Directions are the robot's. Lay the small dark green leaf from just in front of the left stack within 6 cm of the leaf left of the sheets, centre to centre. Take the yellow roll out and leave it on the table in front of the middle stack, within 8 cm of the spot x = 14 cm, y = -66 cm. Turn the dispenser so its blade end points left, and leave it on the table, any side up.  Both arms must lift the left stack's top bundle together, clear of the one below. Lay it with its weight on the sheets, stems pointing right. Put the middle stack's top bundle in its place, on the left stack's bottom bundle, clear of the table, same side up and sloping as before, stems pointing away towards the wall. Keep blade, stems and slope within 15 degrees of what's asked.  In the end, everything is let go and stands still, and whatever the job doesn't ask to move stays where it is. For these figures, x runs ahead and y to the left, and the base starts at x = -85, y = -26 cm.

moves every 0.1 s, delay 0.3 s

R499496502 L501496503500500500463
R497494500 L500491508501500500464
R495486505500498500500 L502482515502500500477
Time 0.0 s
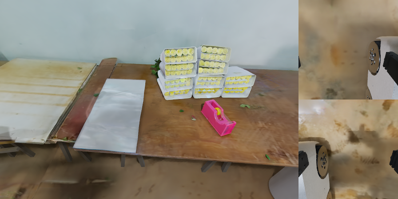C543 R610736239501597525600500497082e613623144 L395739232499597523600501501082e392621142 E500542

R494479509 L504474520503501500492
R493471513500497501500 L507463526504501500500
R492463517500496501500 L508455531504501500500
R492458520501496500500 L509453533504501500500
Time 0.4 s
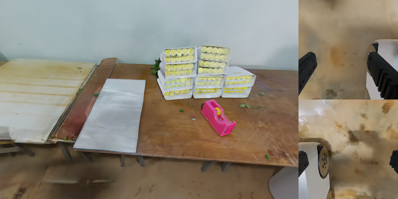C543 R609732241500597525600500499082e613623144 L395735235499597524600501501050e392621142 E500542

R491456522501496500500 L509451534505501500500
R491455522500496500500 L509450534505501500500
R491455523501496500500 L509450534504501500500
R490455523501496501500 L509450535504501500500
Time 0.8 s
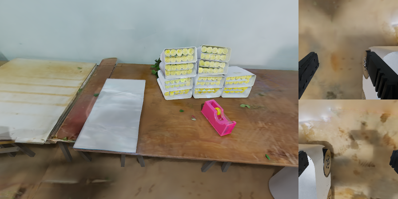C543 R606714250499596526600500505082e616624146 L400714247500596529600500499046e392621142 E500542

R491455523500496501500 L509450535505501500500
R490455524501496500500 L511450536505501500500
R489456524501496500500 L513451536505501500500
R487457525501495500500 L517452538505501500500
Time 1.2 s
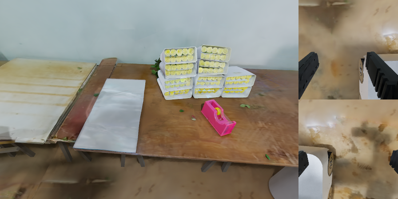C543 R603693261497596527599501511082e618628155 L405693260501594534600500498046e393626150 E500542

R485457527501495500500 L520454538505501500500
R482458527501496501500 L524456539506501500500
R480459528501496501500 L527458539506501500500
R477461528501495500500 L531461538505501499500
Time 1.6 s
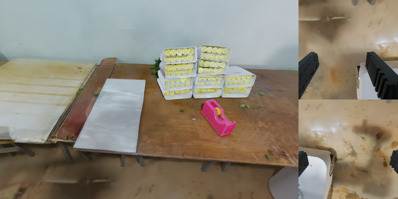C543 R598674272495596528599500517082e620633172 L412672275502592539600500496046e397632164 E500542

R475462529501495500500 L534463538505501499500
R472464529501495501500 L538466539505501500500
R470466529501495501500 L540469538505501500500
R468467530501495500500e486490557 L543471537506501500500
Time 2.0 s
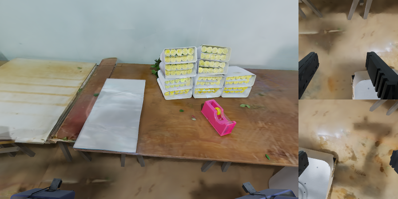C543 R590656284493595529597500524082e617637196 L424655290503589545600499494046e406636184 E500543

R467468530501495500500e486487555 L545473536505501500500
R465470529501495500500 L545475536504501500500
R464471529501495500500 L544474536505501499500
R464471530501495501500 L545474536505501499500
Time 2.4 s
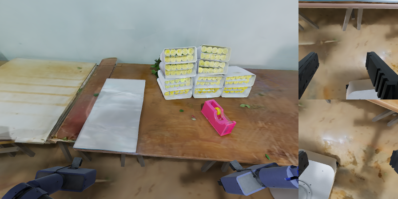C543 R577641297491595530595500531082e610634220 L442644304504586551600500493046e417635203 E500543

R464471529501495501500 L544475536505501500500
R466473526501495500500 L543474534505501500500
R468475525501495500500 L542475533505501500500
R474480521500496500500 L534479528504501500500e509483532
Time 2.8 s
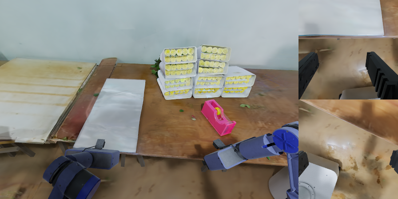C543 R563628310488594531593500537082e600626240 L462634319505583555600500492046e429630218 E500543

R479484515500497500500e492483521 L528482523503501500500e503485530
R485490510e498489513 L517487517
R491495506 L510491511
R495499502 L504494507
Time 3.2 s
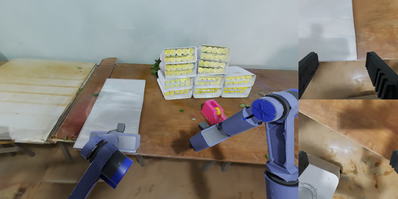C543 R551618320486594531590500543082e592617252 L479626330506580560600500490046e436623230 E500543

R498502499 L500497504e494500505
R499502498 L500498502e494501503
R498502499 L499498502
R498502499 L499498502
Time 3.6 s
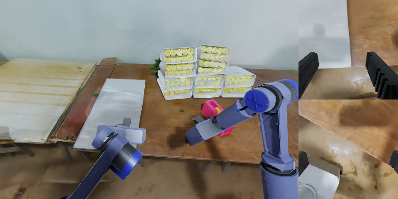C543 R548615323486594531590499544082e591614256 L483623334506580560599500490046e437620235 E500543

R498503499 L499499503
R499502499 L500499502
hold
B505499497
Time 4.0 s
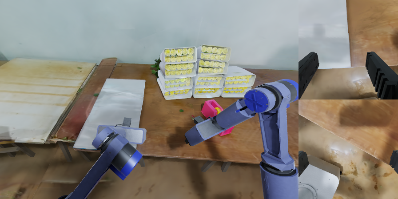C543 R548615323486594531590499544082e591614256 L483623334506579560599500490046e437620236 E500543

B509498496
B514497495
B517496495
B518496494
B518496494
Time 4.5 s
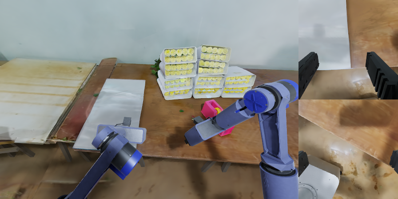C543 R548615323486594531590499544082e591614257 L483623335506579561599500489046e437620237 E500543

B518496493
B518496493
B519495494
B519495494
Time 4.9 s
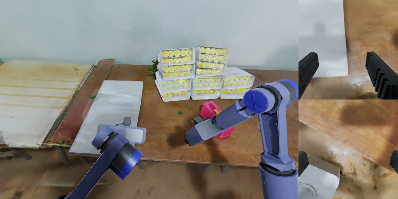C543 R546619325486594531590499544082e589618258 L482626337506579561599500489046e435623239 E500543

B519495494
B518495494
B518496494
B518496494
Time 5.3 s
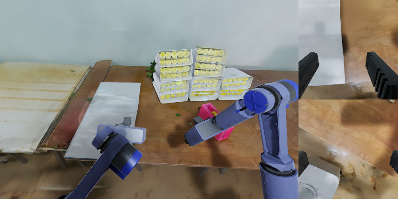C543 R547619327486594531590499543082e590617260 L482626339507579561599500489046e435623241 E500543

B518496493
B519496493
B519495494
B519495494
